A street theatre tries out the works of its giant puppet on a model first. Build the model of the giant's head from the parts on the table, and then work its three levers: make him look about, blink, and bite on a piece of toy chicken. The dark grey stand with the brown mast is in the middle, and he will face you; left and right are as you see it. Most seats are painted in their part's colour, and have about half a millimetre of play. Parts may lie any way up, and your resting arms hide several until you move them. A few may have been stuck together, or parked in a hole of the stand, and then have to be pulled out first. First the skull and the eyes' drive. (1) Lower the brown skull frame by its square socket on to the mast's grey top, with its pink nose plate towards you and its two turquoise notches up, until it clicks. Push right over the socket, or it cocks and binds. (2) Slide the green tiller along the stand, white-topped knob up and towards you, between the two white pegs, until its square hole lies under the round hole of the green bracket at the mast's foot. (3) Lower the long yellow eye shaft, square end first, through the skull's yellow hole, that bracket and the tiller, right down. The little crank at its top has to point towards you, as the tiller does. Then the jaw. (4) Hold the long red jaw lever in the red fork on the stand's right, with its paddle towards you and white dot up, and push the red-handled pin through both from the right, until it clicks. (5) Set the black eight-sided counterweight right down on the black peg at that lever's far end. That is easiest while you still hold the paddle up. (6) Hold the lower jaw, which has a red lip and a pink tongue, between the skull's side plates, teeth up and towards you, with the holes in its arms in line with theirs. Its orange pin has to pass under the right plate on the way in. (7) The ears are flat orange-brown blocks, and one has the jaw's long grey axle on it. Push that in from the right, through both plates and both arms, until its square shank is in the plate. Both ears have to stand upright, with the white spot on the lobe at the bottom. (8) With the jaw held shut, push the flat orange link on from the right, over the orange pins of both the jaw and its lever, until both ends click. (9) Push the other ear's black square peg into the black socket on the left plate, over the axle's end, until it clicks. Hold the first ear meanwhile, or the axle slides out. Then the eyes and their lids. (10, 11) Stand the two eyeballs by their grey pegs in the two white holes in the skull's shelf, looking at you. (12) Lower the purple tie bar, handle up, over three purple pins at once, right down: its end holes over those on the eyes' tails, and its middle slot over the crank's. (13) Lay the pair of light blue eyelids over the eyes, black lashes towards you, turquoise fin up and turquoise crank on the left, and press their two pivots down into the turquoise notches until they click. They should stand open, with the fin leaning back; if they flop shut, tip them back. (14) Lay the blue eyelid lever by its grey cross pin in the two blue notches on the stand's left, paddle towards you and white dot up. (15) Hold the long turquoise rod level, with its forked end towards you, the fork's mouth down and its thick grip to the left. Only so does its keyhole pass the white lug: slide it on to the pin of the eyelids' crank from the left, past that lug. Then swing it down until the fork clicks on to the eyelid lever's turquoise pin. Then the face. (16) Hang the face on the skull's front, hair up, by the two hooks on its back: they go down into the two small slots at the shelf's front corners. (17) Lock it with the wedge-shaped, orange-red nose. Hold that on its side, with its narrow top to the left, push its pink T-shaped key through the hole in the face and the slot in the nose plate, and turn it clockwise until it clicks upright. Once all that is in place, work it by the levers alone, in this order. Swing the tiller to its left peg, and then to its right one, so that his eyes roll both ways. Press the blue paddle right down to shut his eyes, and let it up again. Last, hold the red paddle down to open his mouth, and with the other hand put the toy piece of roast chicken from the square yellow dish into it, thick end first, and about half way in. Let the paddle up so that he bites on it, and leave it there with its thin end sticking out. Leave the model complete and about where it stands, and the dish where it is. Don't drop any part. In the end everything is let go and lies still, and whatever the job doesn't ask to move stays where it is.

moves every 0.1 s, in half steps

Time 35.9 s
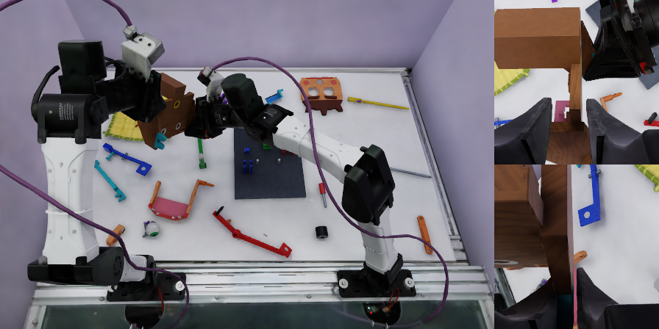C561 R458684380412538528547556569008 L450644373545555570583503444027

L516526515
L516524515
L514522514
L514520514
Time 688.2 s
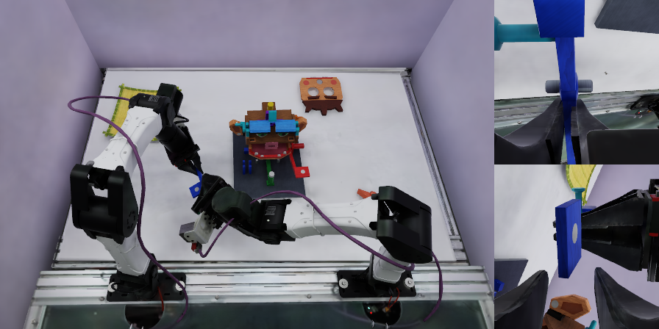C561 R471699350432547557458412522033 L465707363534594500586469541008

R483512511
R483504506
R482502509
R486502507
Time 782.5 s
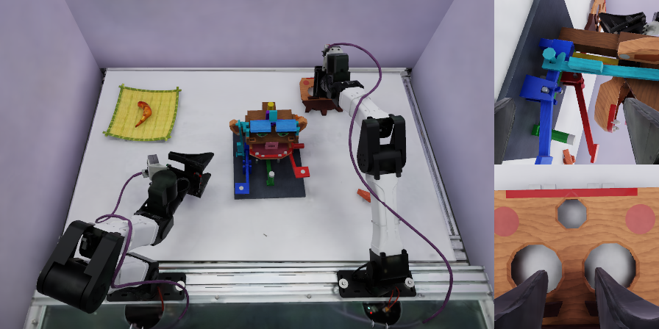C561 R564732460498561579600500502034 L470714373532530590516405527081

R503520503
R505520502
R506518504496500499500
R505516509
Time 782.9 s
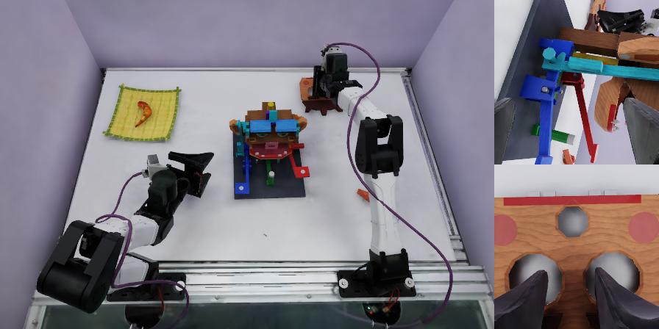C561 R564734462498561579600500502034 L470714373532530590516405527081

R506516504
R506516498
R504512494
R504510494
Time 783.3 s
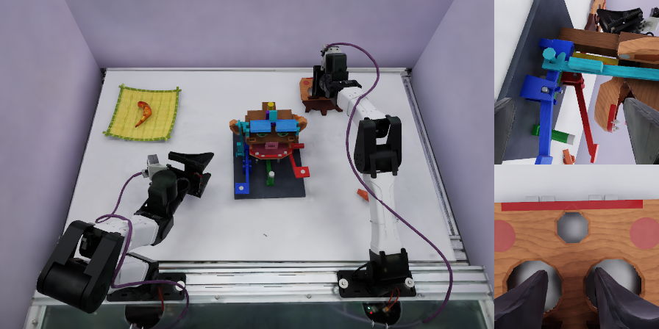C561 R564735463498561579600500502034 L470714373532530590516405527081

R504508494
R504508494
R505508496
R501506497
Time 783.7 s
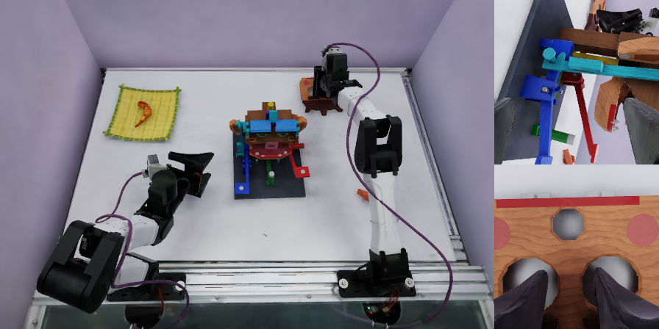C561 R565735462498563578600500502034 L470714373532530590516405527081

R499504498
hold
hold
R496498501
R496498501
R496498501
R496498501
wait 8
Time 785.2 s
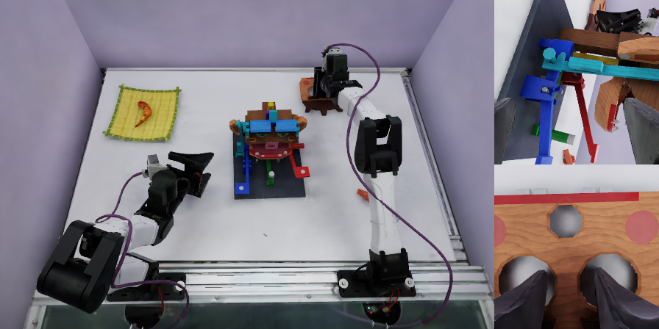C561 R565736462499563577600500502034 L470714373532530590516405527081

R498498501502500499466
R500498500502500499466
R501498502502500499477
R502500499500500500477
R502500499500500500477
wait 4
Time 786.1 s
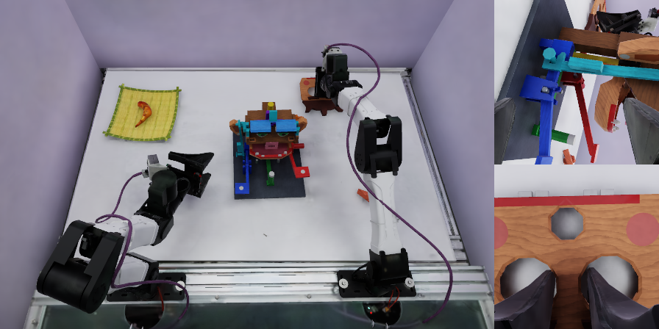C561 R565736462498563578600500502023 L470714373532530590516405527081

R501480497499496496490 L514518493497518520460
R502460493497494492490 L528538484492536543460
R491442493498482484490 L550534486496556561460
R480424492499470475490 L566516495502570571486
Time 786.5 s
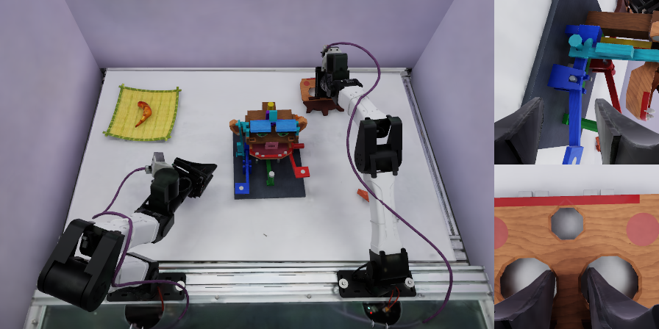C561 R565735461498564577600497505023 L473719371538539584536410525036

R474416486502460465490 L575488501511582572490
R468410477502452459490 L576478492515590571500
R470402458501450455490 L568478478519596570500
R477382442500452453490 L563478467518600568500
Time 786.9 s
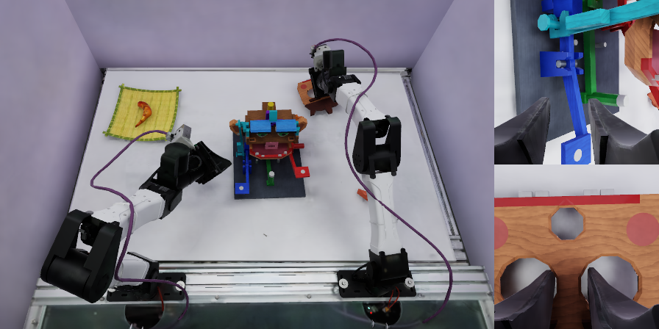C561 R562731458495567574595480525023 L483714373555546570567426496030

R492364431501458455490 L557470456522602562500
R503360425502464457490 L553460451527604556500
R504372418498468458490 L548446449530604547500
R504392409495470457490 L543438448531602540500
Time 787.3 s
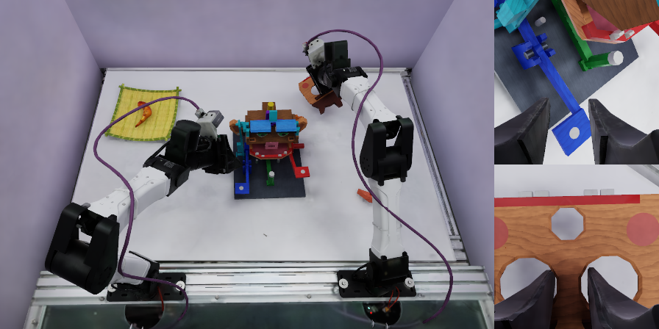C561 R561714450493568573583464542023 L491706370569553549572448454030

R503410403491474457490 L537434444532598531500
R503420397490474455490 L533434437532596525500
R510420397490476455490 L529434428532596518500
R515418395490476455490 L527430422533596514500
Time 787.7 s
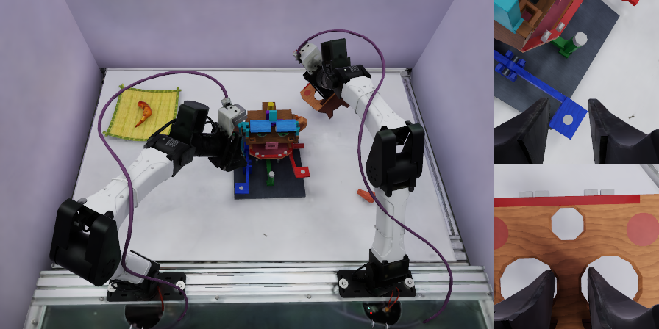C561 R559705437495572569569452554023 L496696366578556527550469419030

R519418393493476456490 L529412422536596506500
R523422392493476456490 L530396423540594498500
R525430387490476455490 L531388425540588492500
R526432389490476455490 L526392425536582489500
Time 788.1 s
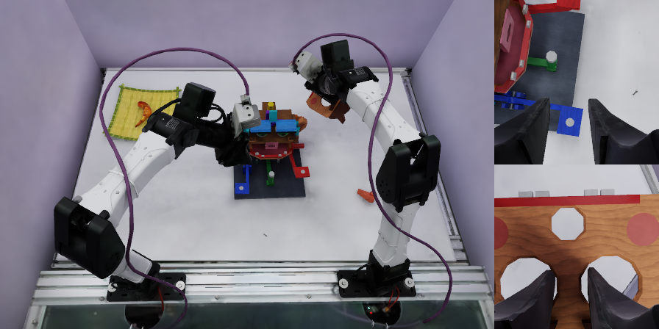C561 R560695424499574567552443564023 L501681361585553507514491401030

R521440386489474453490 L519416429526564489500
R518446385488474453490 L514436438517550489500
R507456383488470453490 L505462449504534494500
R499460384488468455490 L503476461499522496500
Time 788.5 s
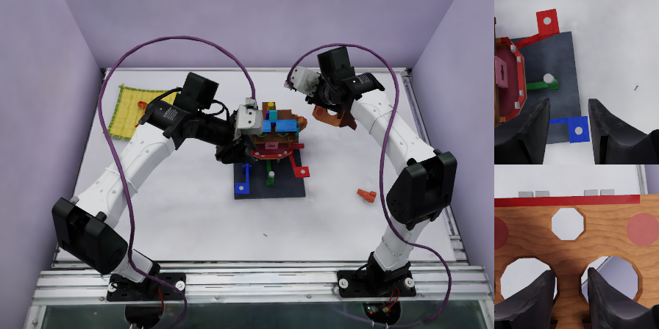C561 R559688410502576565531438572023 L503673356586550495492504400030

R490470384488466455490 L503480467494514496500
R487472386488466455490 L502484470492510496500
R487476388490464455490 L503482471492508496500
R491480386489464453490 L503482471492508496500
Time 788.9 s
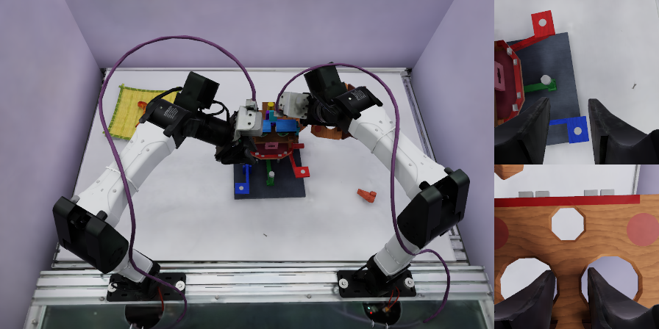C561 R553684397502578563509437577023 L503673355586550493490504401030

R501480385491462452490 L502482476492506496500
R506480385493460450490 L501484485495504498500
R512480385496460448490 L501490491
R515482388496458448490 L499496496
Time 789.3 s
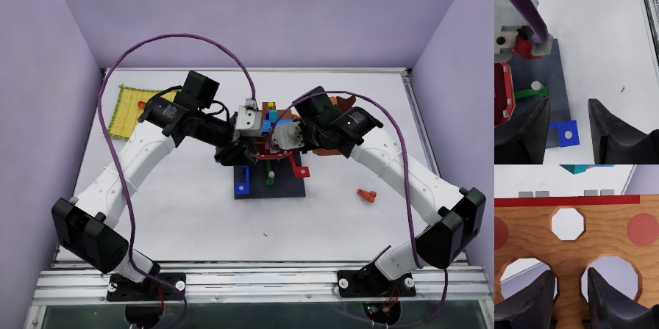C561 R547682379501579561476440577023 L503671352587548489487502401030

R519490400496460448490
R523496411496462446490
R524508425494464443490
R523516434495466440490
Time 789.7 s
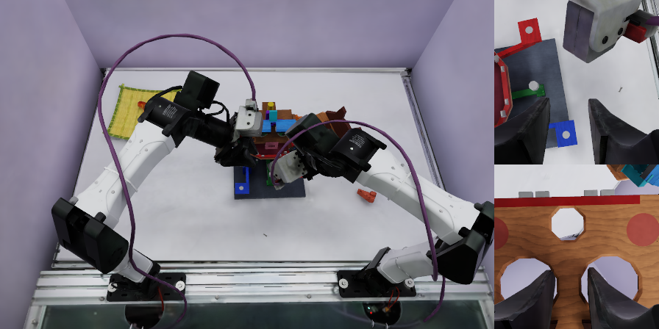C561 R545681368501579561453446570023 L503671352587549489487501401030

R522526448493466434490
R520532455492466431490
R516532467491466429490
R511536477492466424490
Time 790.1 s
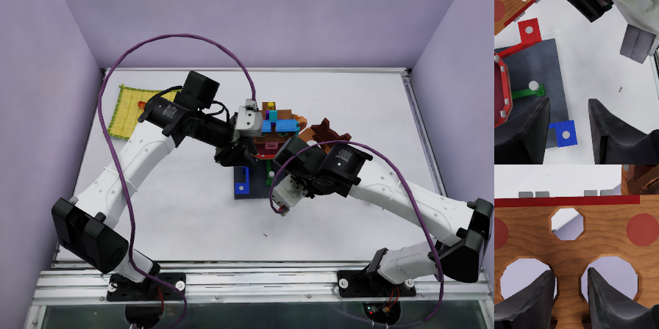C561 R542685360508580559427464559023 L503671352587549489487501401030

R503540484491466422490
R499538490493464422490
R487532494496462423490
R480528497498458424490
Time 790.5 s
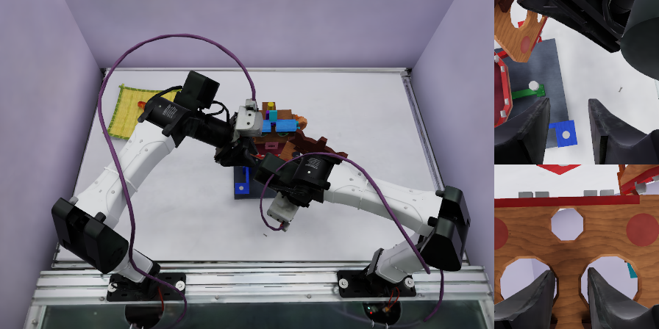C561 R537691359518580558413486547023 L503671352587549489487501401030

R466528495501456425490
R454524497505454430490
R440518492507458442490
R428512490510460456490
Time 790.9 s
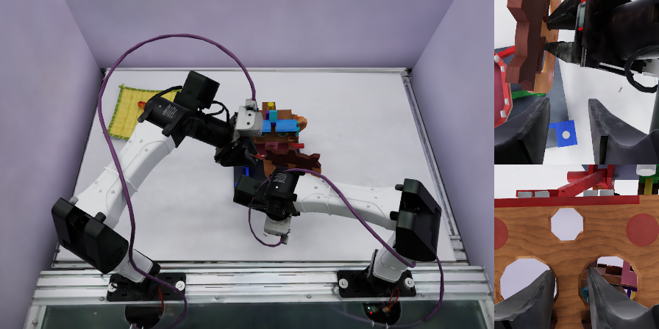C561 R526700357526575561404514524023 L503671352587549489487501401030

R424492483512468481490
R426476478516476498490
R449464482517488513490
R464462489517496517490
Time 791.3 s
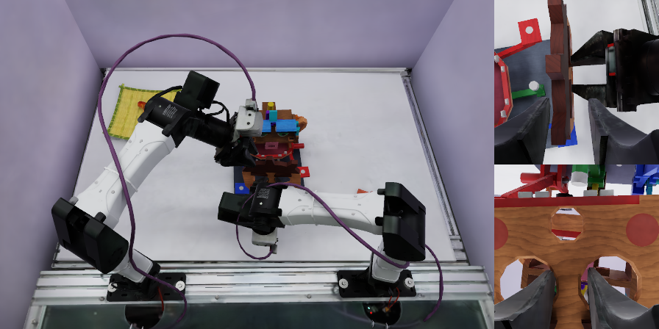C561 R513701352516574565401511511023 L503671352587549489487501401030

R485466499516504515490
R497464503516508515490
R505466502514508510490
R510466503513506506490
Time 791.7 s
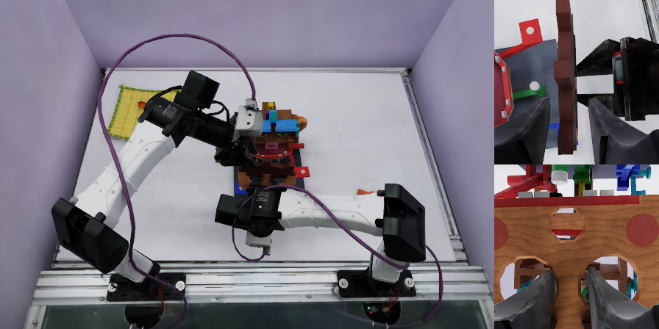C561 R510701352511574566401504512023 L503671352587548489487501401030

R514468503511504502490
R516468503511504500490
R516468503512504498490
R518468504512504498490
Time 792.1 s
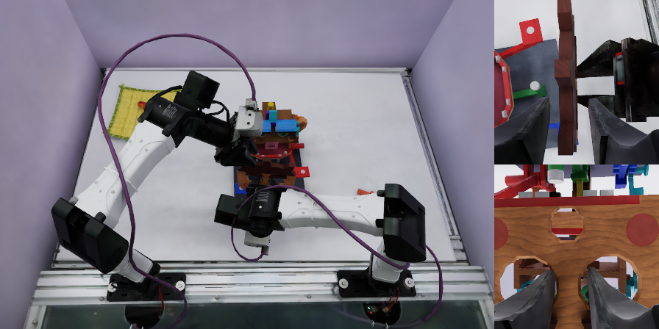C561 R510701352510573567401502513023 L503671352587549489487501401030

R518470502509504497490
R516474503508502497490
R511484502505502496490
R504492501
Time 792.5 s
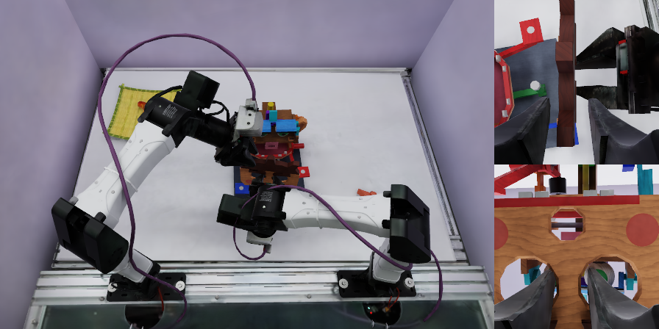C561 R512697352511571570401501515023 L503671352587549489487501401030

hold
hold
R498506501
R498506501
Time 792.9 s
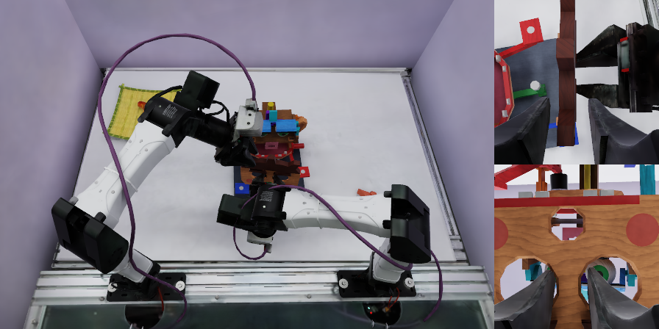C561 R512696352512570570401502515023 L503671352587549489487501401030

R498506501
R498506501
R498506501
R498506501
R498506501
R498506501
R498506501
R498506501
R498506501
R500506500
R499506498
R499504498
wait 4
L516506503
L531510508501500497500
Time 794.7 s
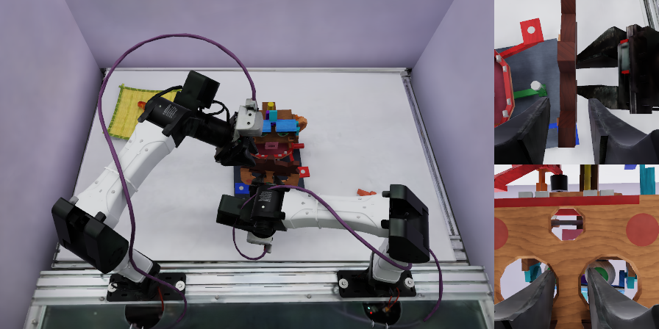C561 R512697352512570570401502515023 L503671352587549489487502401030

L529510509
L530514502
L526520497496500501500
L521522493
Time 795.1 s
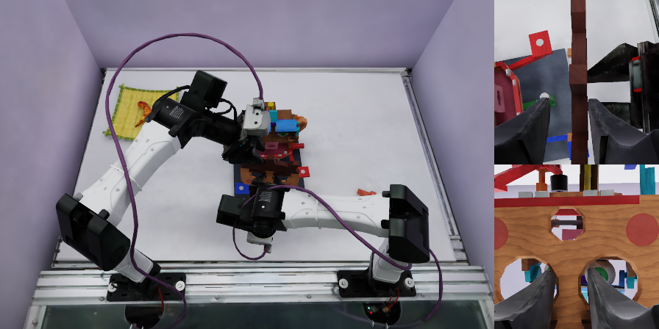C561 R512697352512570570401502515023 L508671354588547490486505401030

L520528491492500503500
L516530492492498503500
L518530491492498503500
L514528491493498505500
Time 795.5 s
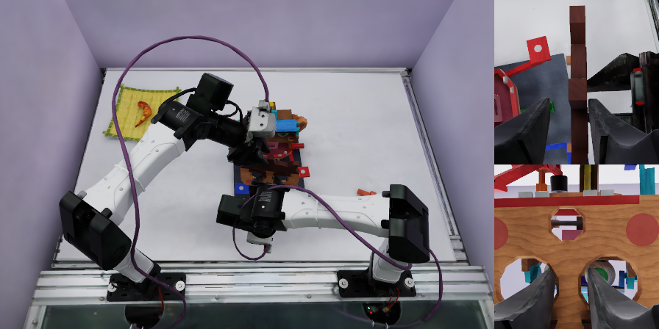C561 R512697352512570570401502515023 L510672353588547489486505401030

L513528489493500505500
L511530490493500505500
L512534487491500505500
L510532488491500505500
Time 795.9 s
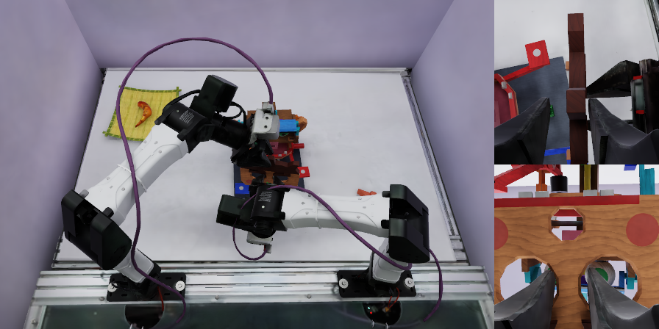C561 R512697352512570570401502515023 L512673353588547489485505401030

L507528489493500505500
L504524492493498505500
L501524491493498505500
L501524491493498505500
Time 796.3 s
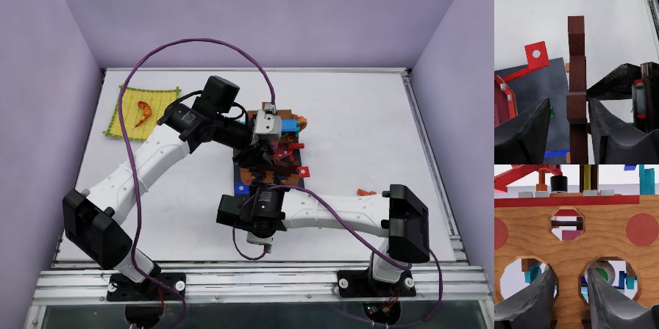C561 R512697352512570570401502515023 L513674353587547489485504401030

L500524489493500505500
L499518492494500502500
L499508496
hold
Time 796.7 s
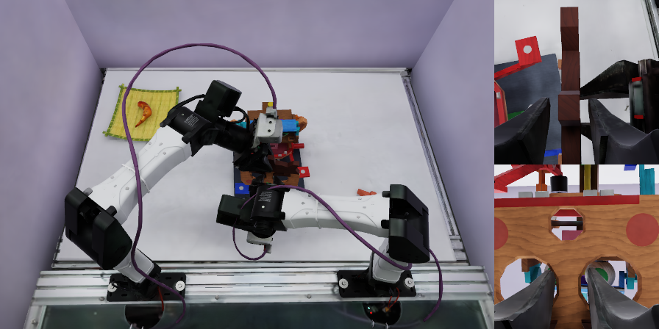C561 R512697352512570570401502515023 L513677352586549488486501401030

hold
L499494498
L499494498
L499496498
L499496498
L499496498
L499496498
L497496499
L499496498
L499496498
L499496498
hold
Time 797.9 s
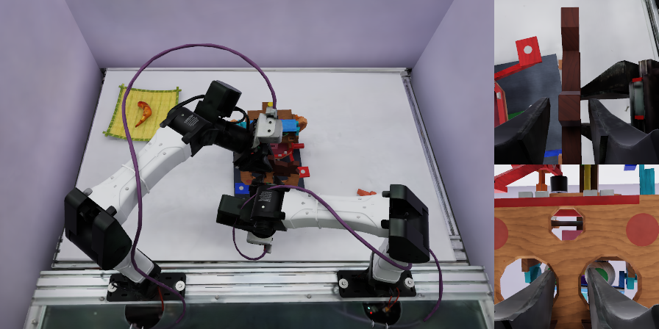C561 R512697352512570570401502515023 L513677352587548488486501401030

L499498498500500500471
L499500498498500501471
L499500498498500501481
L500500500500500500489
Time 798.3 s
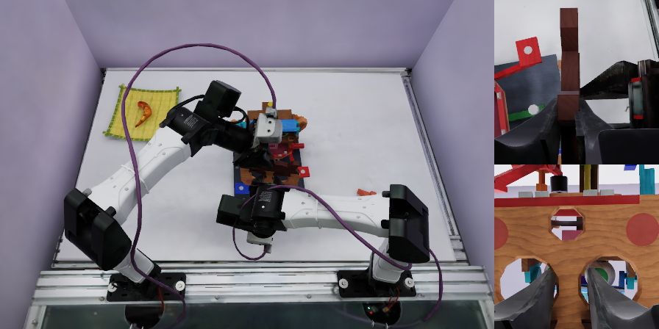C561 R512697352512570570401502515023 L513676352587548488486501401012

L500500500500500500489
L500500500498500501489
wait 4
R500500500500500500514
R500500500500500500511
R500500500500500500511
hold
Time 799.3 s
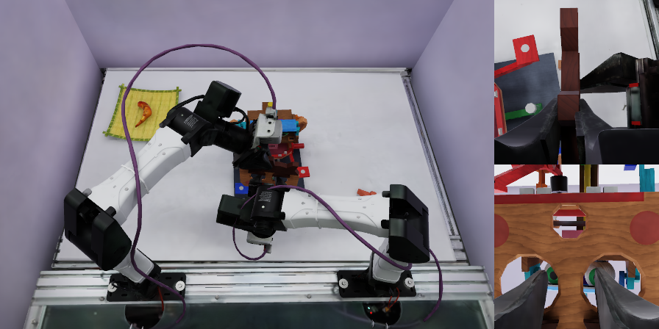C561 R512697352512570570401502515034 L513677351586549488486500401012

L503498503
L503496503
L503496503
L503496503
L503496503
L503496503
L501496504
L501496504
L501496502
L503496501
L503496501
hold
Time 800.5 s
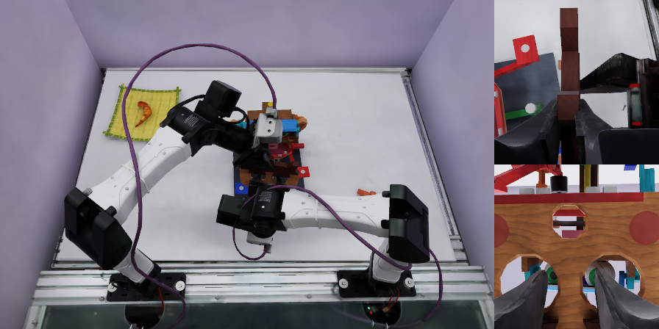C561 R512697352512570570401502515034 L513677351586549488486500401012

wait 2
R501498497
R504496492499500498500
R502494489
R500490487
R499488485
R499484485
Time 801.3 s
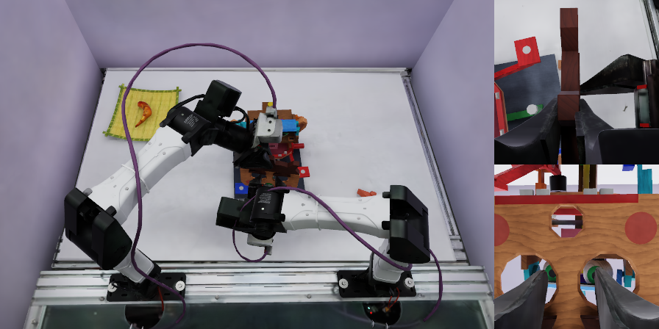C561 R512696351512570570401503514034 L513676351587548488486501401012

R502484487
R503486486
R506482481499504498500
R506478476
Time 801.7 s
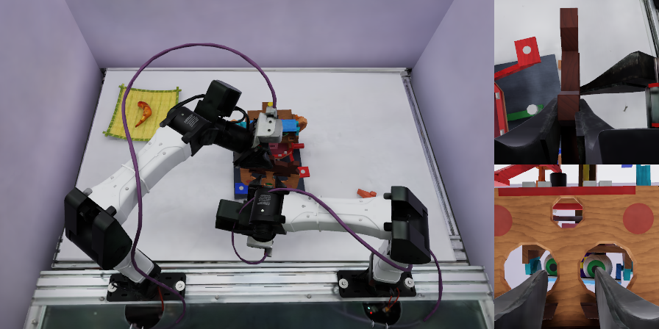C561 R512694349512570570401503514034 L513676351587548488486501401012

R500468470
R493466464500502500500
R497476474
R503488484
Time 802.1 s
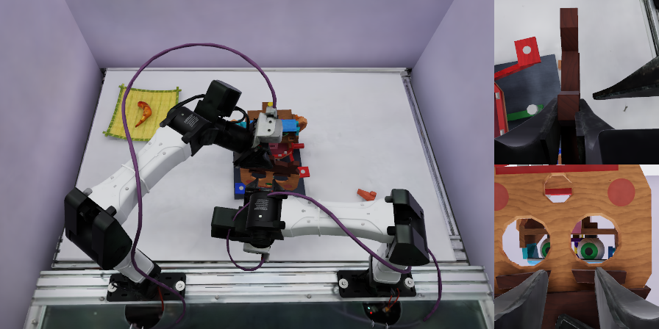C561 R509690345510571570401501513034 L513676351587548488486501401012

R511498494
R509500497
R506500498
R506500498
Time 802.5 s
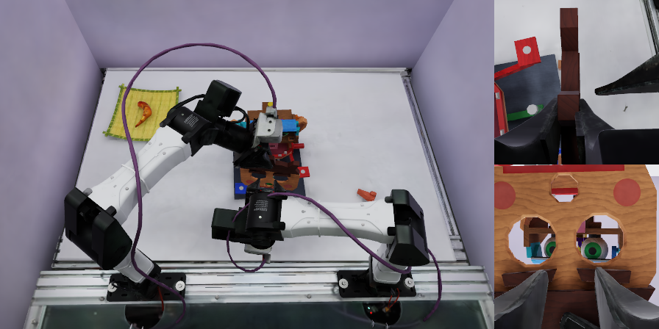C561 R510690344511571570401502514034 L513676351587548488486501401012

hold
hold
hold
hold
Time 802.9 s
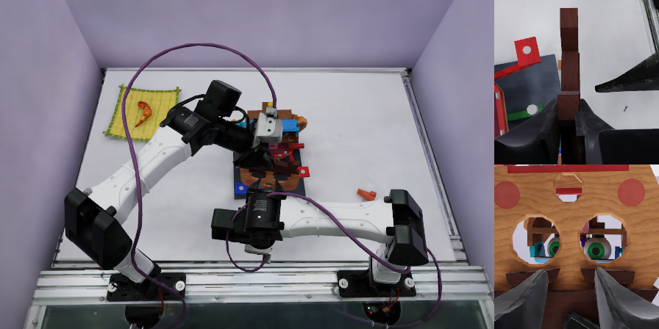C561 R511689344512571570401503515034 L513676351587548488486501401012

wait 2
L503492520499492503490
L506484540496484506490
L509472561496478508490
L507472561496476508490
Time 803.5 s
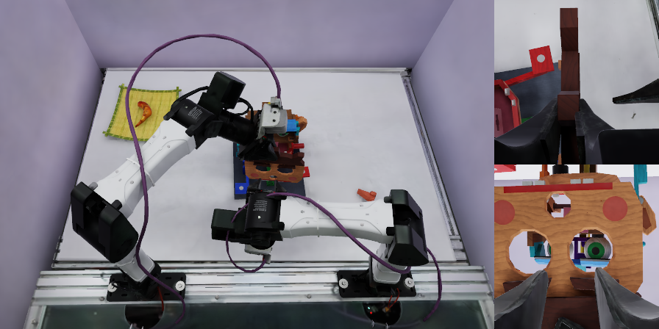C561 R511689344512571570401503515034 L516672356588547490488501401012

L499480556497476510490
L492490548495478510490
L490496542495480510490
L489500534495482510490
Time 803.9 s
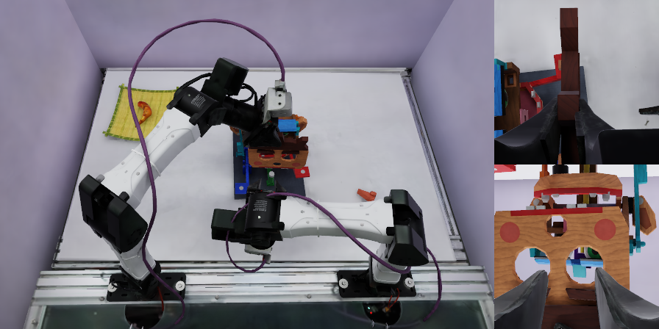C561 R511689344512571570401503515034 L518669363588548496494501400012

L489502527495484510490
L487502524496484508490
L488500526498486507490
L488500526498486507490
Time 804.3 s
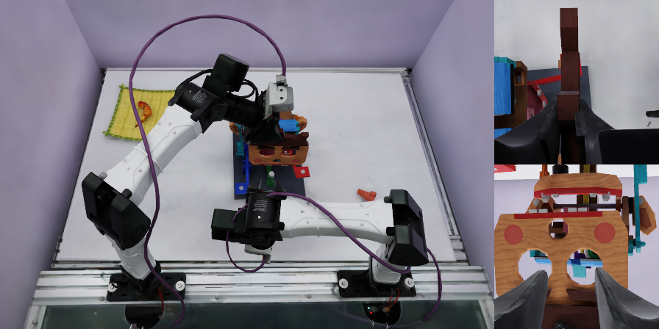C561 R511689344512571570401503515034 L518668365588548497497500400012

L489496529500486506490
L489498527498486507490
L486504520498488507490
L486506515496488508490
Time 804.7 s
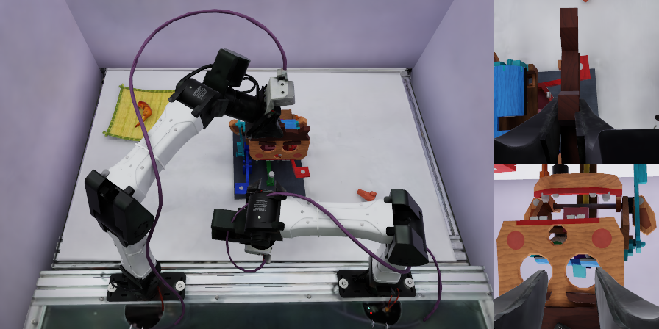C561 R511689344512571570401503515034 L519666367588548499499501400012

L485510512496490508490
L487508511498490507490
L487508511498490507490
L487508511498490507490
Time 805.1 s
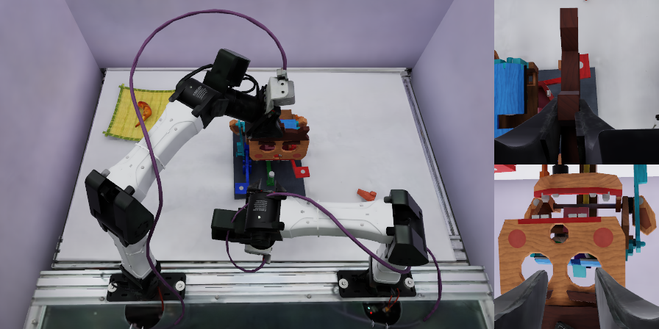C561 R511689344512571570401503515034 L518667368587549500500501400012

L486506509498492507490
L489504506499494504490
L495500504
hold
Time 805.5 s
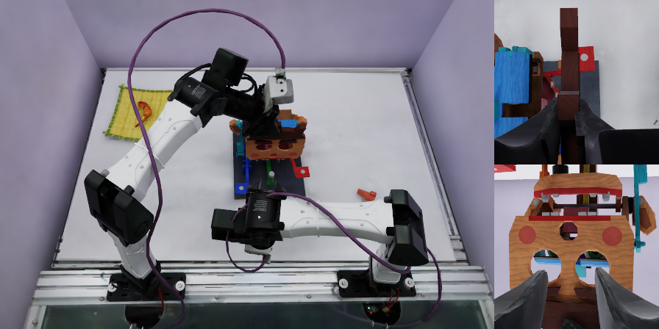C561 R511689344512571570401503515034 L517667369586551503503500400012

hold
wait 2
L499500509
L499502520501502502490
L497500529
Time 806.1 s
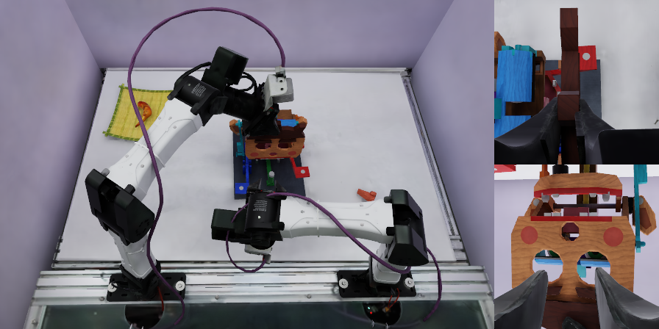C561 R511689344512570570401503515034 L517667371586551504504500400012

L498502530
L497506522
L499504509
L500502506
